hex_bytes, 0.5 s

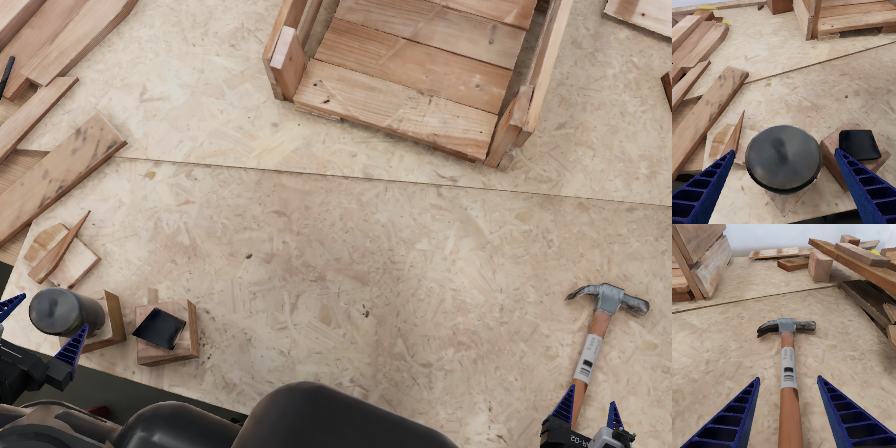R 387 1028 -9, 36 40 84, 92 0 -40, 61. L -403 938 108, 36 54 76, 91 0 -43, 102. Camera 1120, 0 97 25, 100 0 0

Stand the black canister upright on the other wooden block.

80080080080080080065A8FD7FF726800800800000
